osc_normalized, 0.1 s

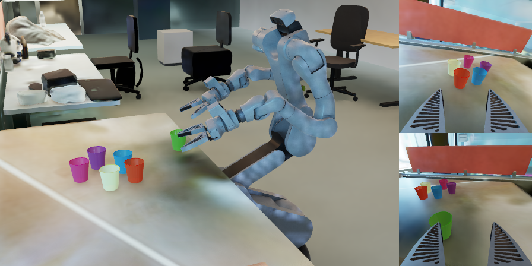R 222 -222 143, 90 14 -42, 16 -99 2, 110. L 363 180 157, 89 -20 -40, -13 -97 18, 98. Base. Camera 827 1817 813, -29 -89 -34, -95 31 0

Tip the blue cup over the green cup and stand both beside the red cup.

[0.009, 0.021, -0.006, -0.001, 0.003, 0.017, -0.84, 0.046, -0.031, -0.020, 0.019, 0.006, 0.018, -0.65, 0.000, 0.000, 0.000]
